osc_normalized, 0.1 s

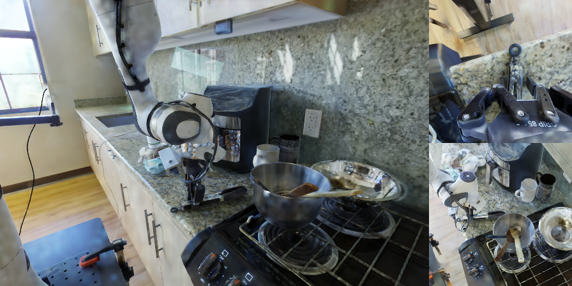R 440 89 13, -9 3 -100, 30 95 0, 50. Camera 134 -414 420, 59 74 -33, 78 -62 -1

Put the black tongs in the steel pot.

[0.000, 0.000, 0.000, 0.000, 0.000, 0.000, 0.77]
